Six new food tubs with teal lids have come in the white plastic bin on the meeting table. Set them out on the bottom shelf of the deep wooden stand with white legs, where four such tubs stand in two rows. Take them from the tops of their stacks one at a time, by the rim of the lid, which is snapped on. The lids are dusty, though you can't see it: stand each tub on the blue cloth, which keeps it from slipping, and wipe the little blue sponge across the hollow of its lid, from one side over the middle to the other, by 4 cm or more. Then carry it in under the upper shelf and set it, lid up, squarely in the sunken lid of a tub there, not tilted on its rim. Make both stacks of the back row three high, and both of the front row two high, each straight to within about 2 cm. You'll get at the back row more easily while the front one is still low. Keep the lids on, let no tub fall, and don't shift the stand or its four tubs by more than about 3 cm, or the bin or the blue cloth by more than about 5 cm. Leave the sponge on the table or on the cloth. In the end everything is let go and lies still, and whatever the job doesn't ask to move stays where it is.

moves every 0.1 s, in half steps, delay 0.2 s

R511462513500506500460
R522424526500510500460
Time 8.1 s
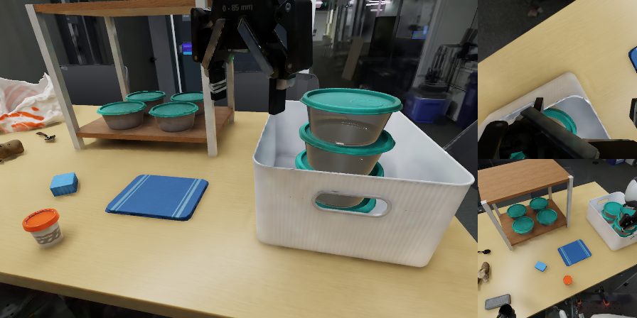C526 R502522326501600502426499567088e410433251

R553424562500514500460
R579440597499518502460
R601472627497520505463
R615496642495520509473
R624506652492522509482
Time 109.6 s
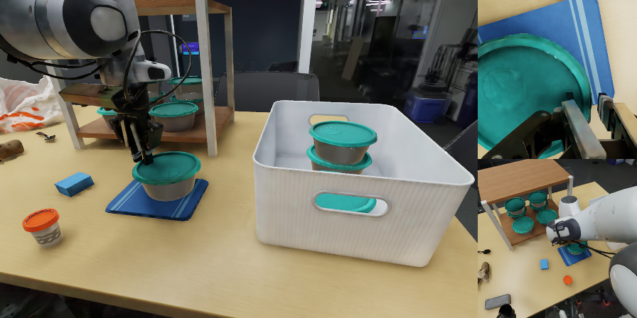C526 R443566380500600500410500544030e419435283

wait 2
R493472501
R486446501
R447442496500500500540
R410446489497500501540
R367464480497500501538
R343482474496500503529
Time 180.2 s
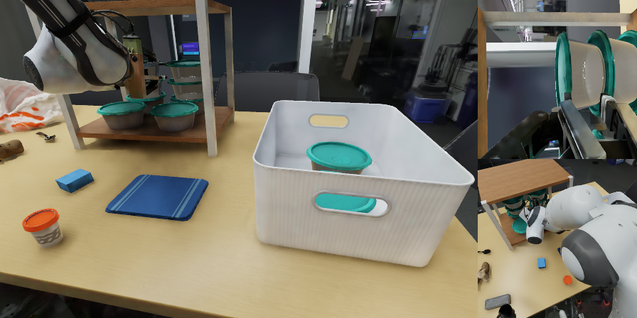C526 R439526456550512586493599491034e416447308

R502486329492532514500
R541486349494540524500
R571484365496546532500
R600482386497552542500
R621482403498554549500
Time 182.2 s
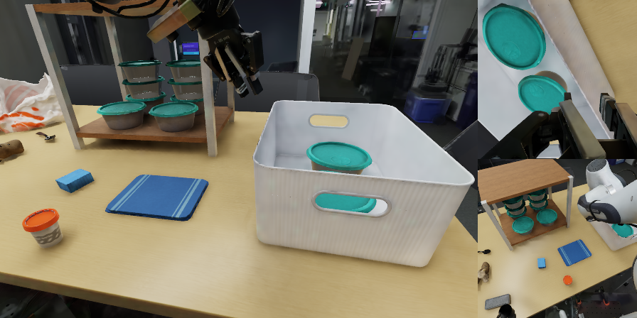C526 R508528376540592504433527569034e424434275

R637524476506546554500
R618552490506536542500
R600580501505526532500
R566614517503514520500
R541636525501504510500
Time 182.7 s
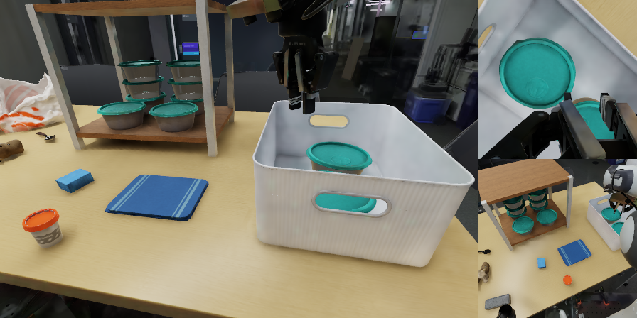C526 R530534364507600499455504589034e436440288

R526622531
R524602532504496500500
R521574528507496499500
R520554522508494498500
R519528520510494499500
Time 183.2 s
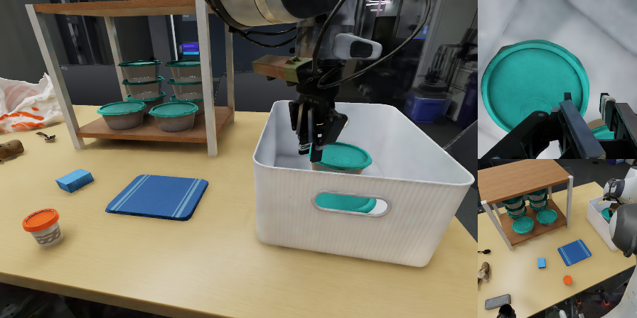C526 R534558364499600496461503592034e444448298

R517512519510494499500
R518500517510496499500
R520496518508496498500
R517496519508496498500
R517496519508496498500
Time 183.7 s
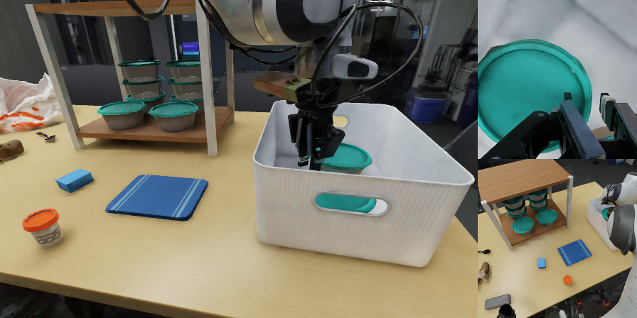C526 R534563364499600496461503592034e446450300

R515498515507496499500
R512498511
R509500508
R508500507
R504502505
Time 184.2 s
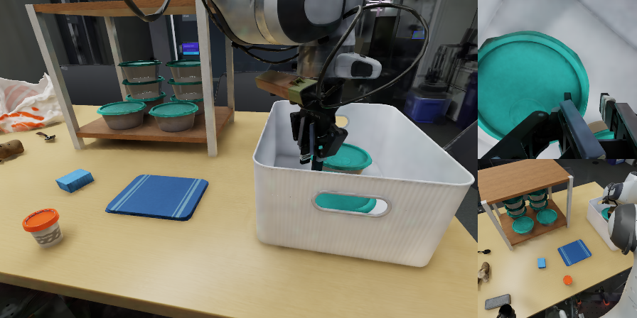C526 R536562365500600500459500591034e446450300

R503504504
hold
hold
hold
hold
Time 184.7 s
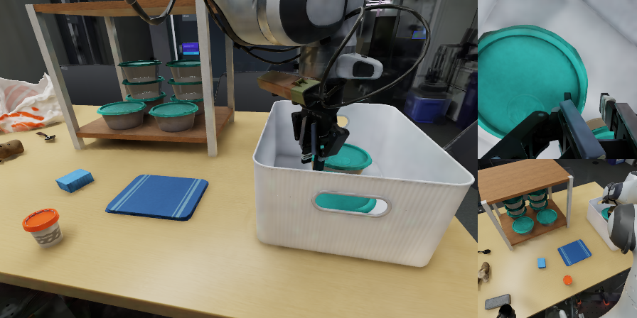C526 R536563366500600500459500591034e447451301

R497498496
R497498496
R497498496
R497498498
R497498498
R497498498
R497498498
R497498498
R497498498
R497512498
R494528499
R494534499
R496538500
R499530502
R503520504
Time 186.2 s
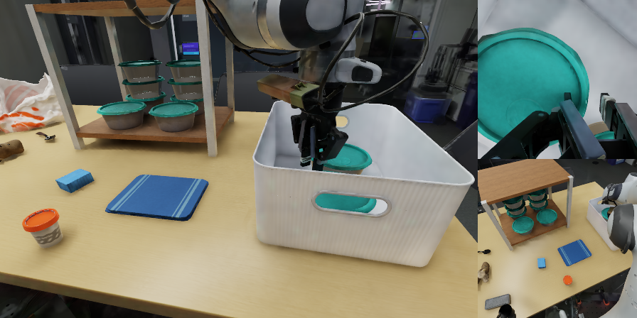C526 R536565366499600500459500591034e447452301

R504512505502500497490
R504508505502500497490
R504508505502500497492
R504508505
R503508504
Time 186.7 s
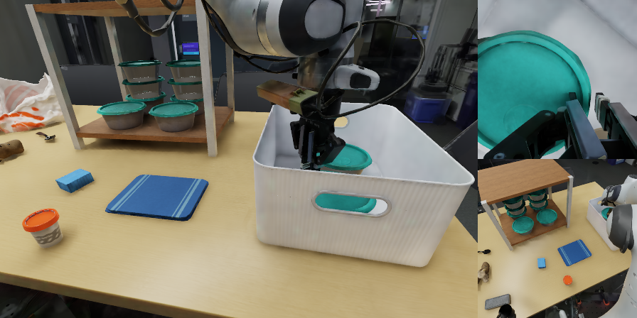C526 R536567366499600499459500591024e448452302

R502508501
R500506500
hold
R498504499
hold
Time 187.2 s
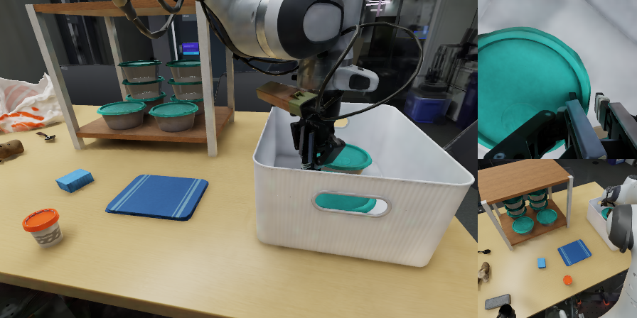C526 R536568366500600500459500591024e448453302

R498504499500500500476
R498504499500500500476
R499504497500500500479
R497502496500500500489
R499502497500500500492
R497502496500500500492
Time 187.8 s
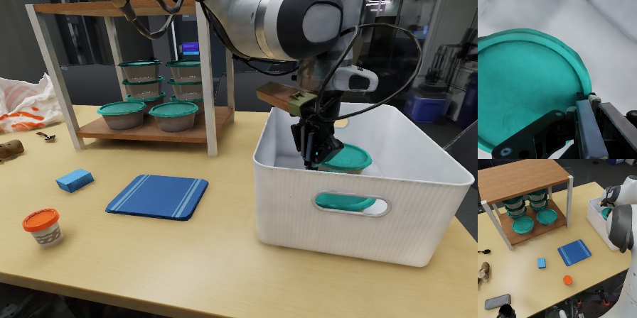C526 R536568367500600500459500591008e448452302

R497502496500500500492
R497502496
R497502496
R497502496
R497502496
R497466496
R497430496
R497378496
R497334494
R499304490
R499294486
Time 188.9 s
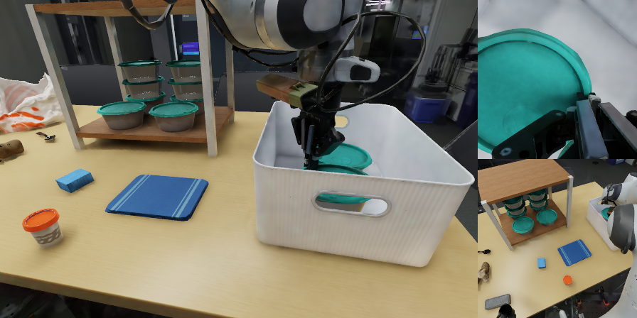C526 R536561368500600502459498591008e446451300

R495304484494500499492
R491316483491500500492
R468348487489496499492
R448374491490492497492
R410414498490486497492
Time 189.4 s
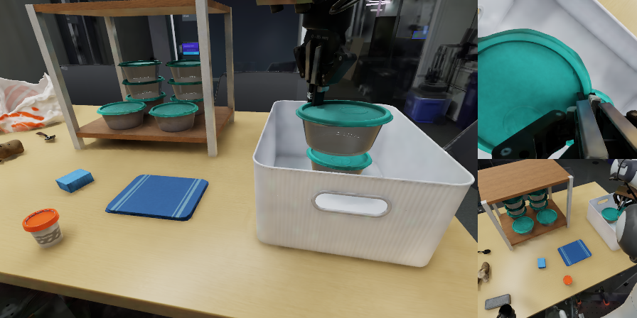C526 R534528369499600505456495590008e441444292

R378444501490480497492
R349470500490476497492
R331488495492472498492
R327500490493472496492
R330508488496472495492
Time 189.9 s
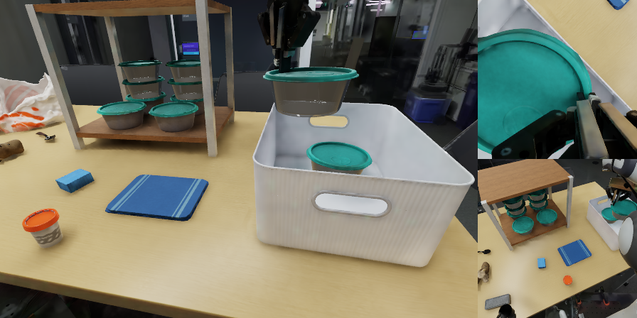C526 R516517373499600503444497583008e433439286

R338518487497472494492
R343526490499472493492
R349536491499472493492
R352544490499472493492
R358552492499472493492
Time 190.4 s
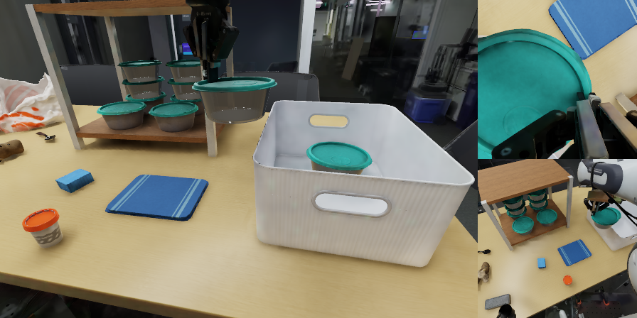C526 R483522377497600501428497570008e423434276

R362558494499472493492
R362562496500474491492
R363562499500474491492
R386570498499478493492
R410576498499482493492
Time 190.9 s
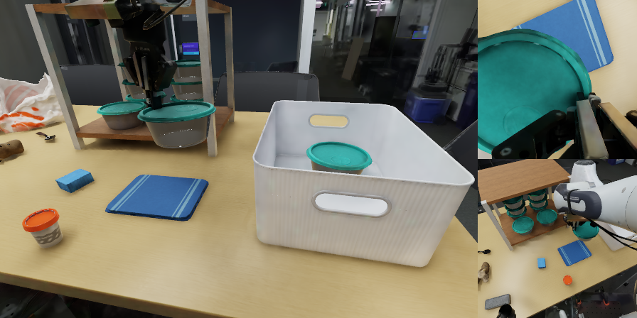C526 R453536380497600500416497553008e418433272

R452586496501490494492
R483594497501496494492
R504582497
R511564501
R511532504
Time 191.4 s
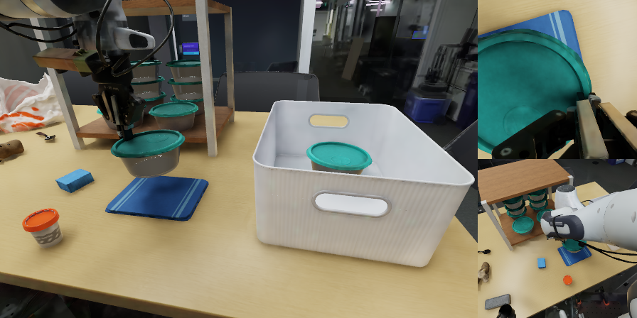C526 R437553380498600501410498544008e416433274

R513508505
R513492505
R511486504
R511486504
R512486502
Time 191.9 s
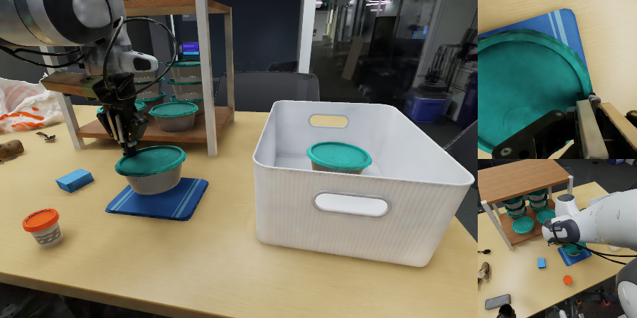C526 R437561380498600501410498544008e417434279

R511486504
R508488502
R506490501
R504494497
R502496497
R500498496
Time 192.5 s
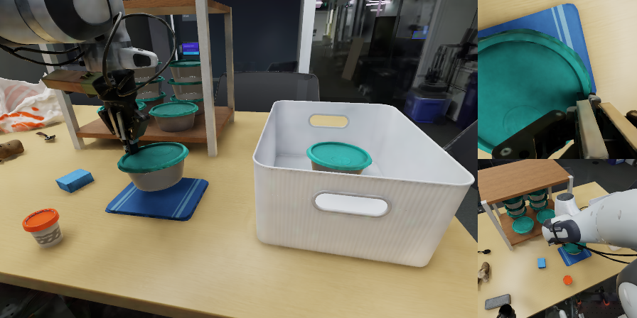C526 R438560380500600502410500545008e417434278

R498500495
R497500496
hold
hold
hold
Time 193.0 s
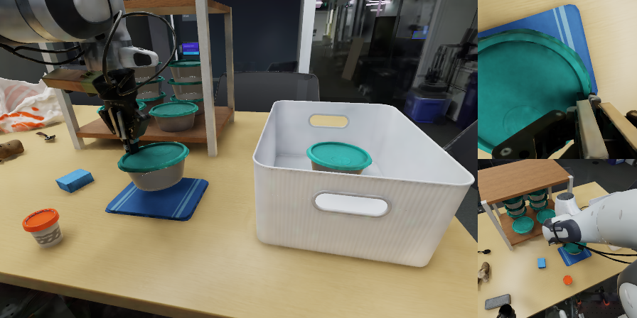C526 R438559380500600501411500545008e417434278

hold
R499512502
R500524504
R501532507
R501540510
R500538512
R501534514
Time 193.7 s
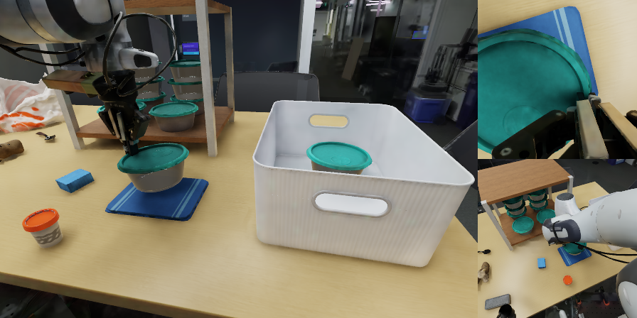C526 R438561380500600500411500545008e417434279

R503526515
R504518514
R504514514503500499522
R504512514503500499522
R502512513503500499521
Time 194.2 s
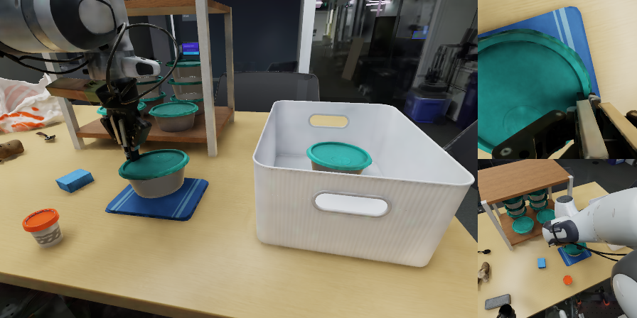C526 R438564379500600499411500545008e418435281

R502512513503500499512
R503512511
R502510508
R502506505
hold
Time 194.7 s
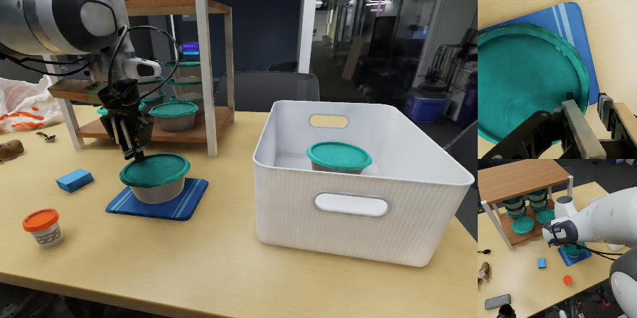C526 R438565381500600500410500545030e418435282

hold
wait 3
R492472498
R485446498
R452442496500500500540
R418446491499500502540
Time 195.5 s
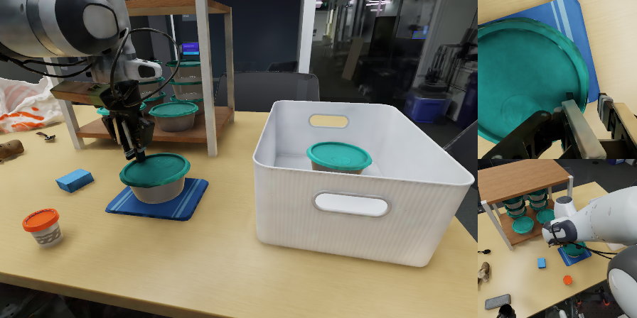C526 R438565382500600501411500545030e418435283

R380468485497500501538
R353486484497500501529
R344504479496500503520
R348516477496500503511
R374546480
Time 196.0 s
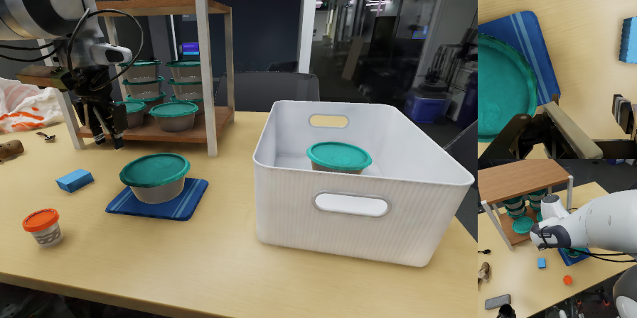C526 R421558385501600502410500544063e415434280

R397576484
R434592491
R463598493
R485570494
R494540494
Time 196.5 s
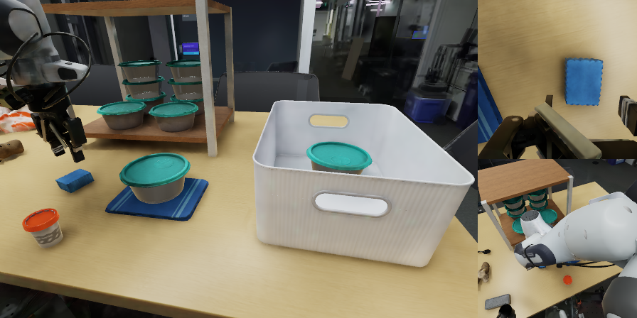C526 R398567383500600501410499544070e411435284

R497514496
R497500496
R499496497
R500496496
R500498496
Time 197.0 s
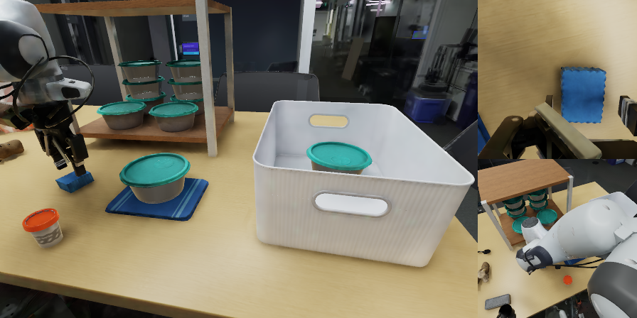C526 R397574383500600500410499545070e411437290

R503498495
R503498495
R503498495
R501498494
R500500496
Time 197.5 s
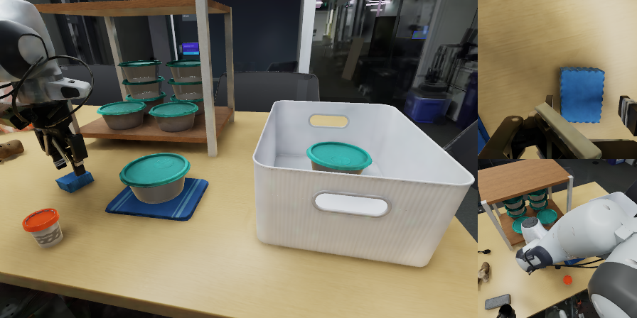C526 R397574383499600501411499545070e412437289

hold
hold
hold
hold
hold
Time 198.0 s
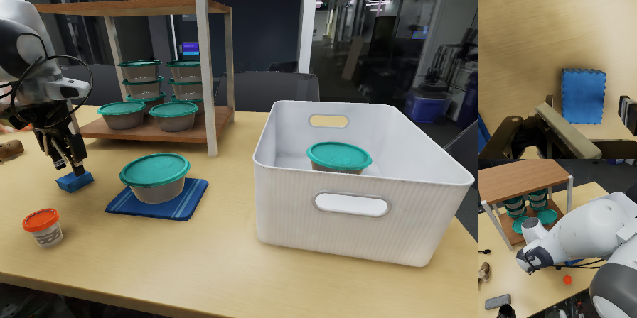C526 R397574382500600500411499545070e412437289

R503514504
R504530505500498500500
R504536505
R503538506
R501530507
R501522507
R501514507498500499494
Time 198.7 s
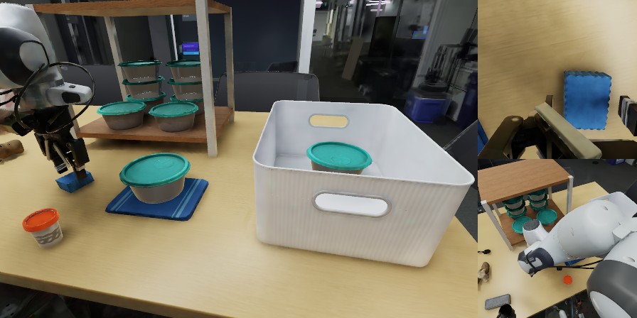C526 R398577382500600501410499544070e412437290

R502510508498500499494
R501510510
R500510509
R500508509
R500506509
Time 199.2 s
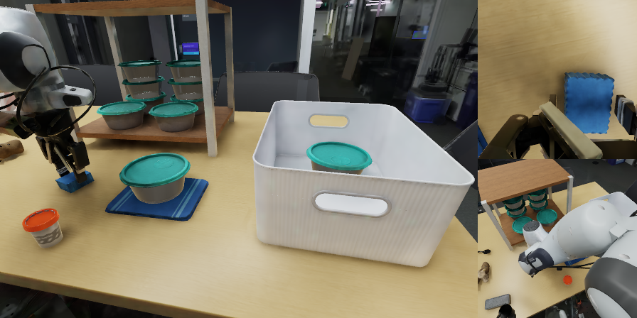C526 R398578382500600501410500543064e412438291

R500504509
R501502507
hold
hold
R499498497500500500460
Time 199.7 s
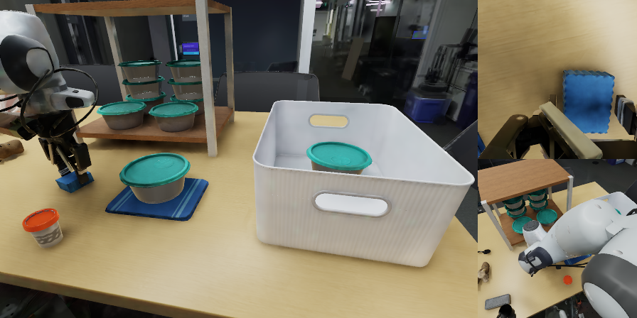C526 R398580383500600500410500544064e412439293

R497498496500500500460
R497498496500500500460
R499498497500500500460
R500498496500500500460
R500498496500500500464
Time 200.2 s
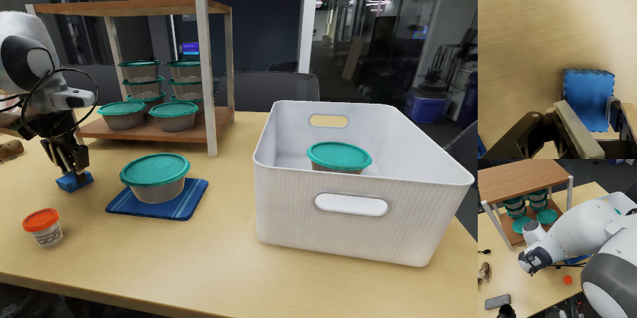C526 R398580383500600500410500544039e412439294

R500498496500500500464
R500498496500500500464
R500498496
R500498496
R500498496
R500498496
R500444496
R500390496
R503342495
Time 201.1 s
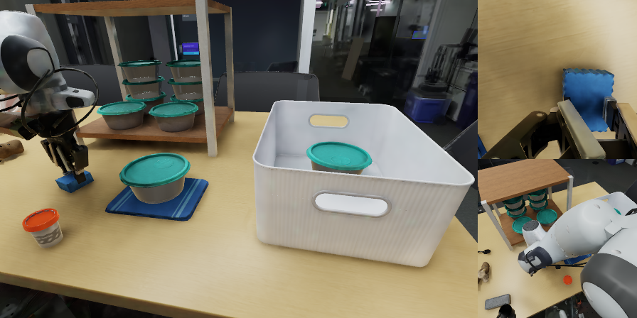C526 R398579383500600501410500544036e412438292

R499314497
R517330491500494504490
R534358485500488504490
R576414478497480505490
R613456474497474505490
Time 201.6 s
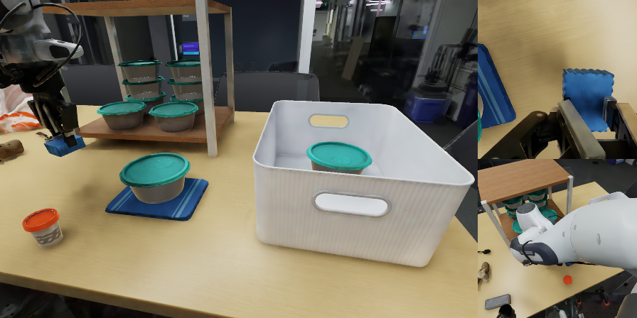C526 R400553383503600502410502545036e411434277

R643492470496470507490
R657512464496468507490
R656520463496466507490
R652522466499466506490
R621528476500470504490
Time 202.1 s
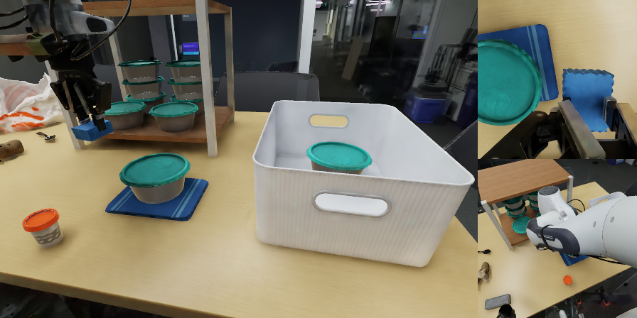C526 R425546378502600500405502532036e413432268

R596536485503474504490
R554550498503480502490
R527562506502486501490
R510570510502490501490
R507572513502492501490
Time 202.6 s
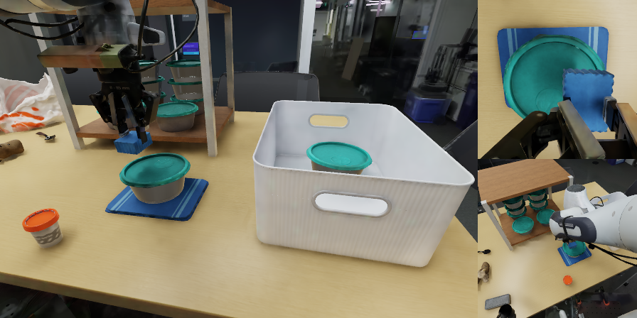C526 R445551372500600499402500519036e416433268

R507570516503494499490
R508566514502494501490
R508546514502494501490
R508526514502494501490
R508510514502494501490
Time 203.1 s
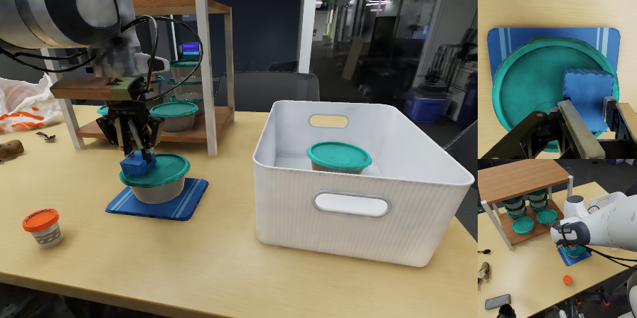C526 R445562372500600499402500518036e418433274

R507506513503494502490
R507504513502494501490
R507504513502494501490
R522504510502494501490
R537504507502494501490
R552504506
R563504503
R565506502
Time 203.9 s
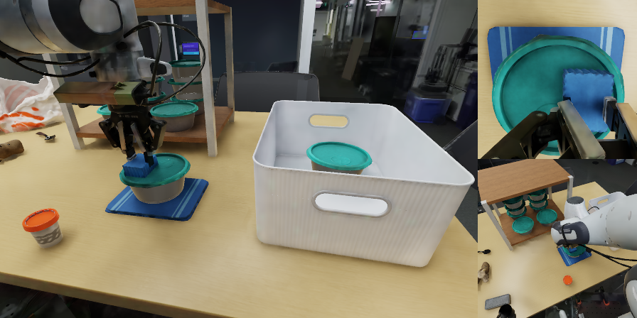C526 R447563372500600499401500517036e418434276

R564508504
R562508507
R561508509
R546508512
R532508516
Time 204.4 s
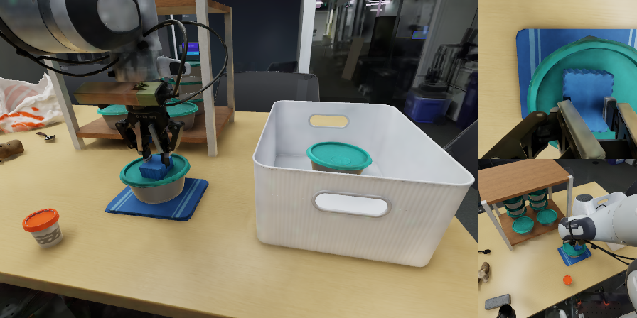C526 R456563369500600500402500517036e420434276

R521508516
R514506517
R515506515
R515506515
R513506514
